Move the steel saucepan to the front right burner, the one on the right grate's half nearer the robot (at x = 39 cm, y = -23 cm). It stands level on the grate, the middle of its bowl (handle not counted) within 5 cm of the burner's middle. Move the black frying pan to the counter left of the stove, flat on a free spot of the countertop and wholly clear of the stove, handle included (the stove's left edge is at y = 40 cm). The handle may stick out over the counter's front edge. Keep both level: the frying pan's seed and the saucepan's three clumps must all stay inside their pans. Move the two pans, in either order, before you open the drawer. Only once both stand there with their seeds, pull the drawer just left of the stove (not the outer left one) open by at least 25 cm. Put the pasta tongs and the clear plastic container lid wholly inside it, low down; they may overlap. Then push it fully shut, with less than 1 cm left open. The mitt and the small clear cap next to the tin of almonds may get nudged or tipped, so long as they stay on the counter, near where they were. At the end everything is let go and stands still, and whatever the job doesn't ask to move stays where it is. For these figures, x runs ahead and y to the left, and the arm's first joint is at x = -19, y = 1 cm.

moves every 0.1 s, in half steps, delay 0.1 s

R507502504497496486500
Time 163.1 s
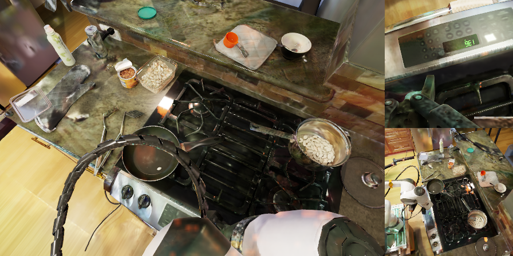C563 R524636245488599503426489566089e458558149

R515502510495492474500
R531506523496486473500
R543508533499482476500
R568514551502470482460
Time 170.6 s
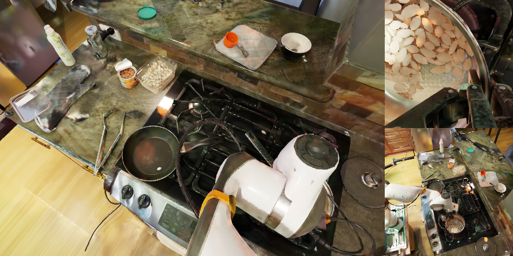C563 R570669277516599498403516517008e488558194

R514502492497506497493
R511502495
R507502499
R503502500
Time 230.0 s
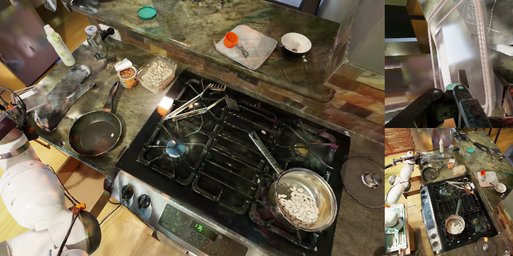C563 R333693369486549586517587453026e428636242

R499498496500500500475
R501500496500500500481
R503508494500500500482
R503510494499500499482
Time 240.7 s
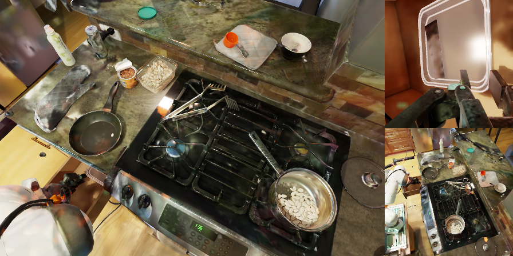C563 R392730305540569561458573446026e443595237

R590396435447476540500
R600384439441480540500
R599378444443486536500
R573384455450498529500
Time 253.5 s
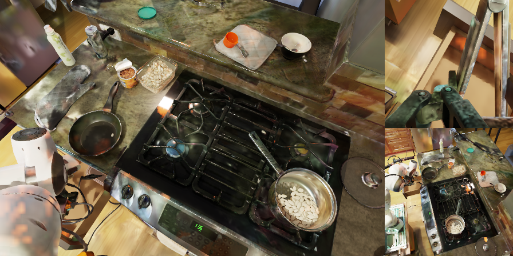C563 R396702269488593465401487498048e465569220

R503622572550532474490
R497618583550534477490
R493602585546534481490
R492588583541532485490
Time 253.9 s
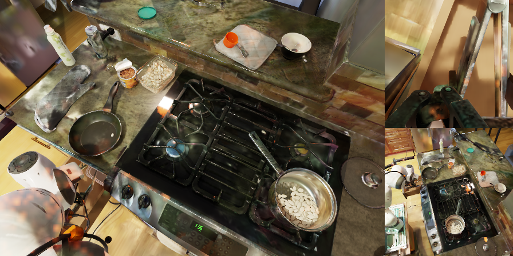C563 R397722281498600492401499513048e457575226

R489566578536526488490
R490552573533522491490
R492546569531518492490
R495544566530516493490
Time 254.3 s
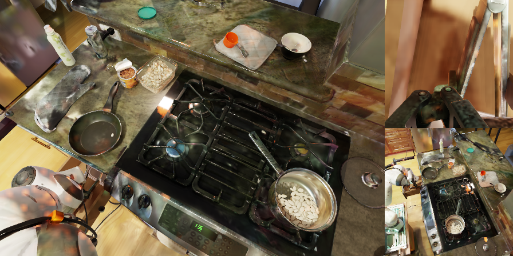C563 R396734291503599510403501525048e446583230

R498540555527512493490
R499536545523510495490
R498520530516506496490
R500508517509504497490
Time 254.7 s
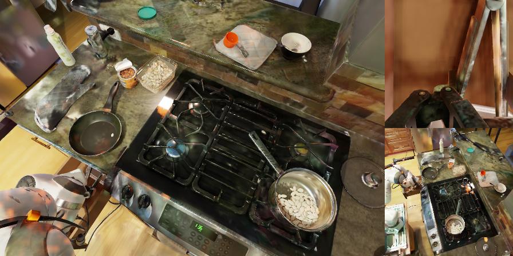C563 R395740297507597522405501530048e437588230

R503508509
R504506504
R506506503
R504506501
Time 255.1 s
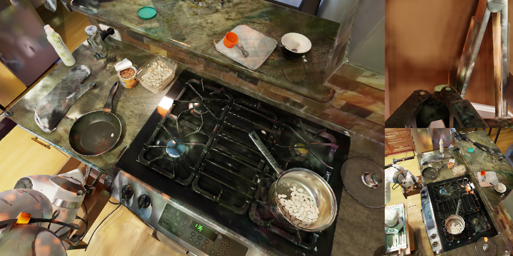C563 R395740298508597523405501530048e435589229

R504506501
R504506501
R504506501499502501520
R504504501499502501520
R504504501499502501520
R504502501501502501513
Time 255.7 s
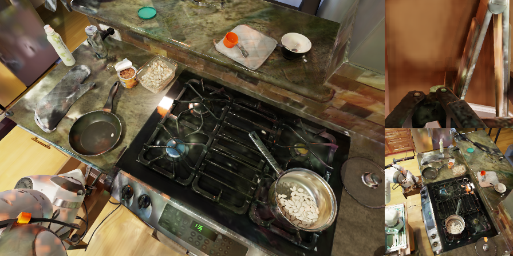C563 R395741298508597523405501530064e435589229

R499470496
R497440489
R495408474503496500500
R494384456503490500500
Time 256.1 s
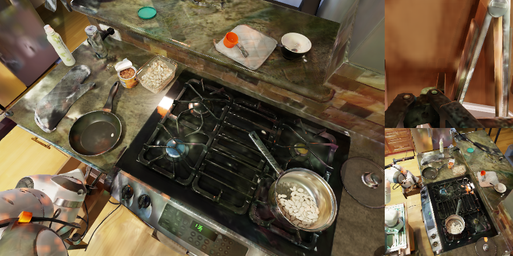C563 R394739299507597524405499531068e436587228

R490374426508478500500
R489374405513466499500
R471380381518454502500
R454388366521446505500
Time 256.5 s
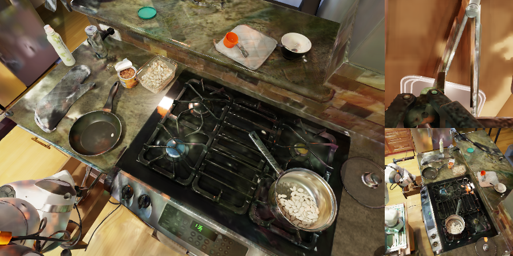C563 R388724292501595532401496515068e438577219

R430398359520440509460
R413406358518438510460
R408418367517442512460
R405428375515446510460
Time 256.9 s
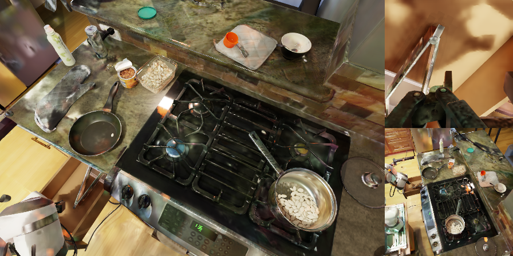C563 R374712272484591539402491481046e438569207

R421448390513454507460
R435462401510462504465
R460482413507474502474
R476496420506482500483
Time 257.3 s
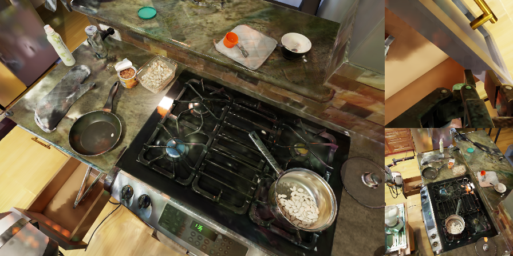C563 R362708256473588538409490459008e437567200

R504516421504492496493
R528532420504502493500
R557550420503512489500
R573558421503520486500
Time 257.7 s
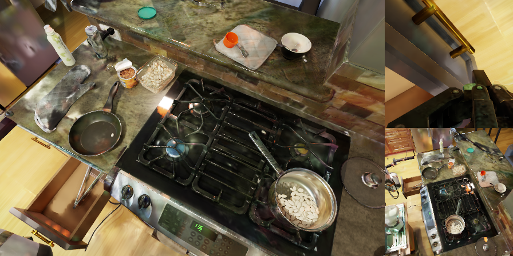C563 R364713244474589537410492457000e435567198

R577554439503524486500
R576544457504524487500
R567528494504520490500
R559516521504518493500
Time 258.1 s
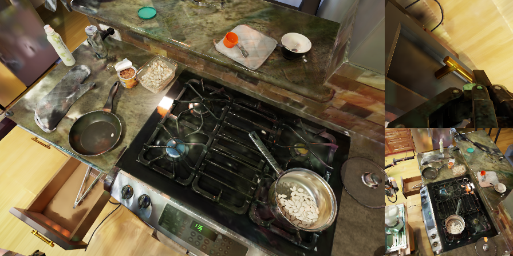C563 R375723236485591538406498467000e434567198

R553504549507520496500
R551498570510524499500
R554494587513530499500
R553492599513532499500
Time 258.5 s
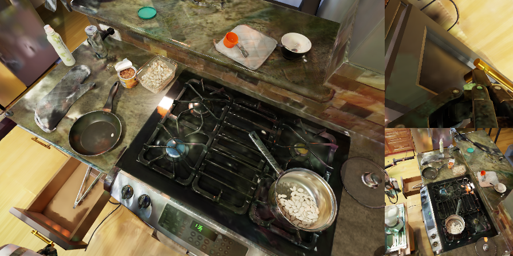C563 R381724244490590542403500477000e434568200

R556490613516536499500
R568494634518542496500
R577494651520546495500
R581492658520548495500
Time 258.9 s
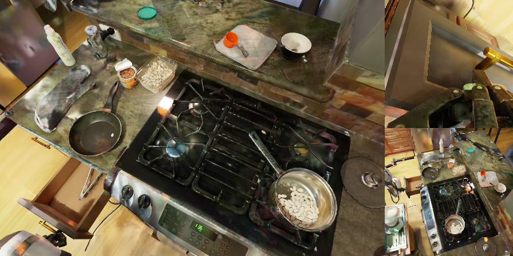C563 R388724258497588547400499494000e435569204

R581492658519548493500
R578492656519548493500
R578492653519546493500
R575490650519544490500
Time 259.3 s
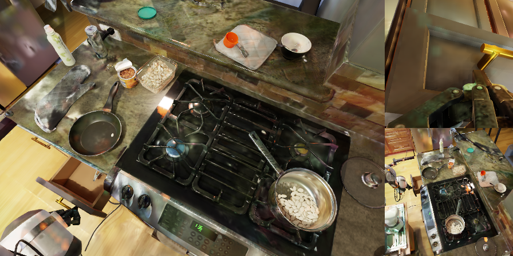C563 R398724279509585552402499518000e435572210

R573490641517540492500
R567490633516538490500
R556490610513528490500
R548490590509520492500
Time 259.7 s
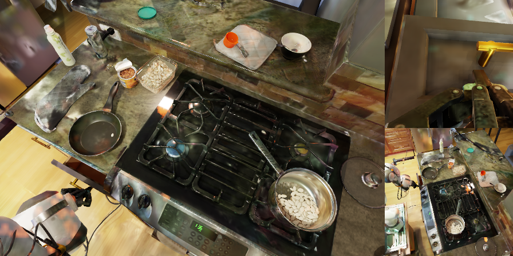C563 R406724297521581555407498538000e435576215

R538490571506510492500
R533488560504506493500
R532488556502502493500
R532488553502502493500
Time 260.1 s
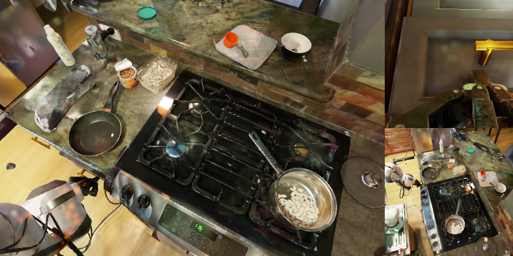C563 R410724305524580556409498542000e435579219

R532488553500500494500
R532488553
R526488541
R521488530
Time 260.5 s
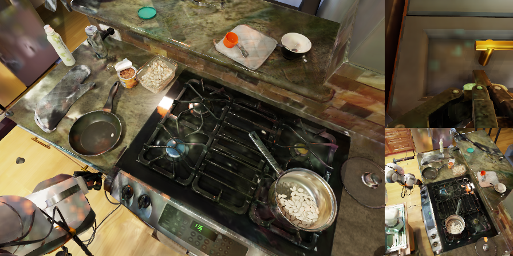C563 R413724310525579556409498542000e435580221

R514488520
R512488516
R512488516
R512488516
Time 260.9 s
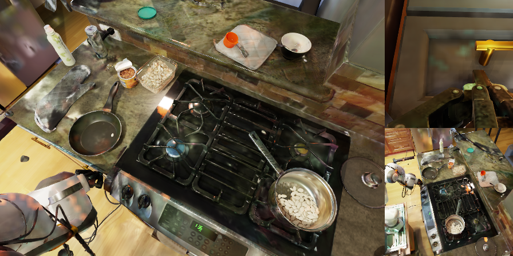C563 R413724311525579556409499542000e436580221

R512488516
R512488516
R503484497
R493480479
R478470454500500497540
R466460430500500497540
R463444413501500496540
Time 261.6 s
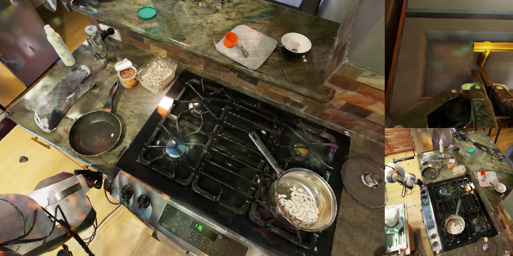C563 R411724309524580556409498541013e436579220

R468430409500502494540
R480428419501502496540
R493432432500502494540
R507448449500502494540
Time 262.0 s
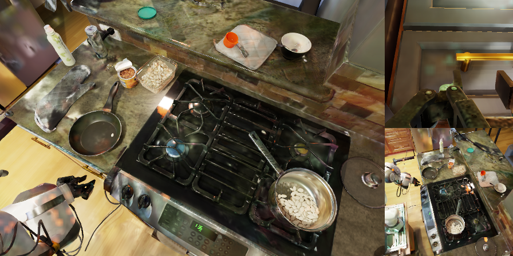C563 R404717300524579556409497542048e436575215

R513464462499502493540
R516476471499500493532
R515482475499500493523
R513484476499500493514
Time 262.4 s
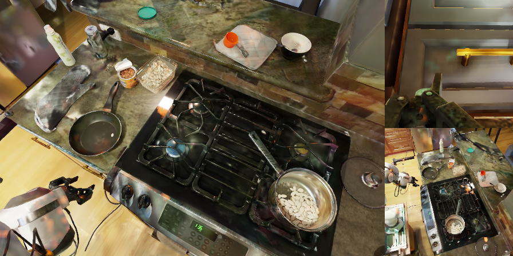C563 R404715298524579556409498542086e438572212

R512482478500500494505
R509482480
R506486486
R503490492
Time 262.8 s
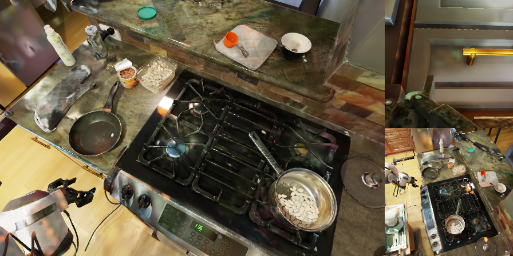C563 R405713295526579556409500542089e439571211

R501496496
hold
R499504501
R499504504
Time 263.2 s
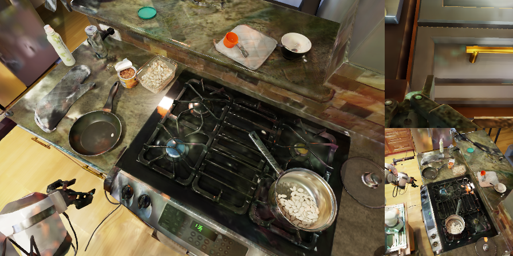C563 R406713294526579556409500542089e440570210

R499504504
R499504504
R499504504
R499504504
R499504504
R499504504
R499504504
R499504504
R499504504
R499502504
R497502503
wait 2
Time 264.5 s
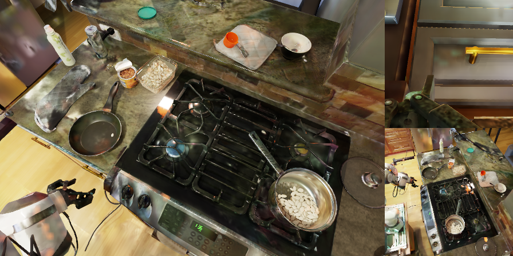C563 R405713295526579556409500542089e439570210

hold
hold
hold
hold
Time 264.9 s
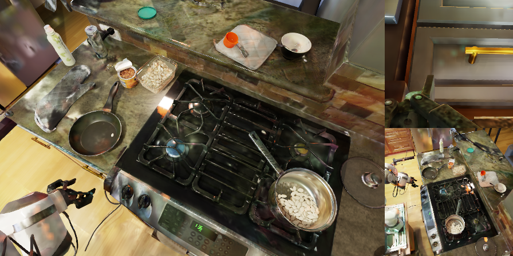C563 R405713295526579556409500542089e439570210

hold
hold
hold
hold
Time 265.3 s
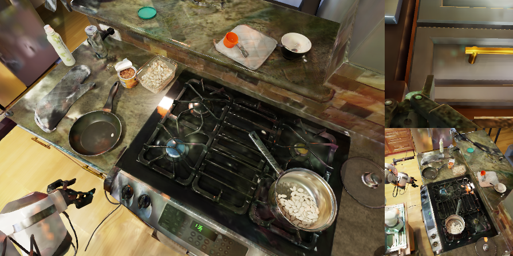C563 R405713295526579556409500542089e439570210

hold
hold
hold
hold
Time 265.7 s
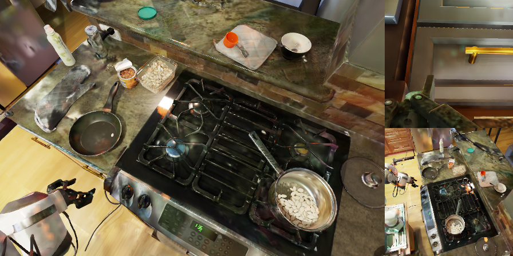C563 R405713295526579556409500542089e439570210

done
